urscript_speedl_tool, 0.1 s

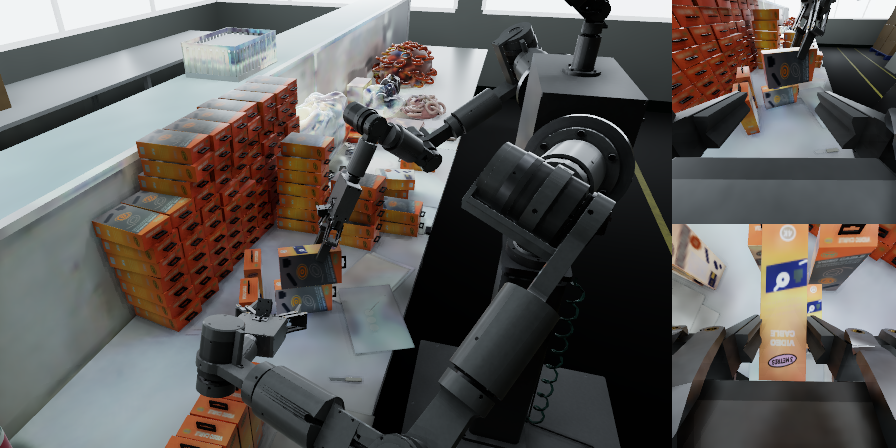R -41 708 1045, -39 91 -16, -18 9 98, 44. L -121 693 809, 15 37 92, 99 0 -16, 72. Camera 942, 0 51 86, 100 0 0

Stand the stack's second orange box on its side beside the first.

speedl(in_tool([-0.044, -0.093, 0.206, -0.21, -0.12, -0.11]), a=5) # right
rq_move(123) # right
speedl(in_tool([0.000, 0.000, 0.000, 0.00, 0.00, 0.00]), a=5) # left
rq_move(1) # left
